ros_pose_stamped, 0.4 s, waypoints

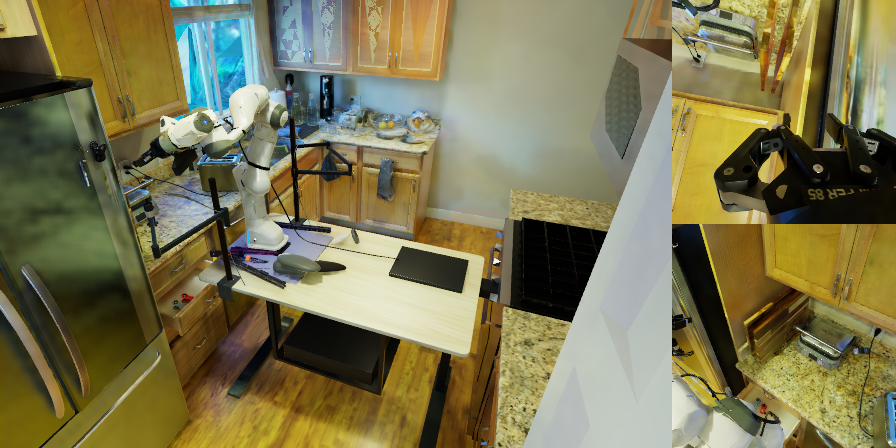R 150 457 557, 87 6 -48, -15 98 -15, 45. Camera -1023 1468 1090, 32 -80 -50, -93 -38 0
pose: {position: {x: 0.1503, y: 0.4568, z: 0.5567}, orientation: {x: -0.103, y: 0.854, z: -0.027, w: 0.509}}
gripper: {position: 0.0446}

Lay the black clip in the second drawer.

pose: {position: {x: 0.1124, y: 0.5611, z: 0.6302}, orientation: {x: -0.070, y: 0.768, z: 0.043, w: 0.636}}
gripper: {position: 0.0454}
